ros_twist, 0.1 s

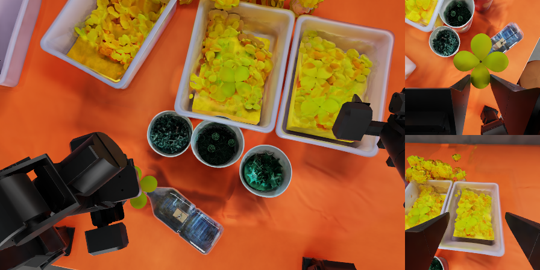R 347 -305 287, 76 1 -65, 1 -100 -1, 85. L 141 134 237, 9 -27 -96, -93 -36 1, 27. Camera 156 -6 842, 17 1 -99, 12 -99 1

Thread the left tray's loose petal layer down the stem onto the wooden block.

right_twist: {linear: {x: 0.000, y: 0.000, z: 0.000}, angular: {x: 0.00, y: 0.00, z: 0.00}}
right_gripper: {position: 0.085}
left_twist: {linear: {x: -0.083, y: -0.134, z: -0.026}, angular: {x: 0.00, y: 0.00, z: 0.00}}
left_gripper: {position: 0.025}
